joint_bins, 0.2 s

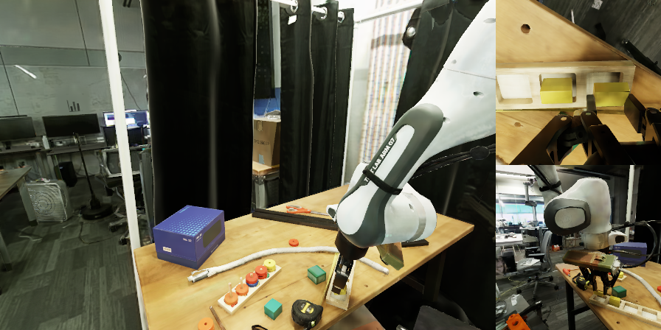R joints 3 -7 -10 -168 22 171 -46, 368 -52 45, 18 6 -98, -30 96 0, 31. Camera 137 472 527, 70 -66 -27, -70 -72 -5

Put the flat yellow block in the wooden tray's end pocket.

128 127 128 128 128 128 128 0
